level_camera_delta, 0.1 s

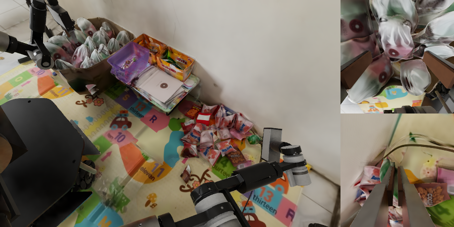R 462 780 294, 22 88 42, -12 45 -88, 4. L -574 604 870, -2 100 -3, 72 -1 -69, 74. Camera 916, 0 86 51, 100 0 0

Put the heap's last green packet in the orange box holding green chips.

R502495502499500500496
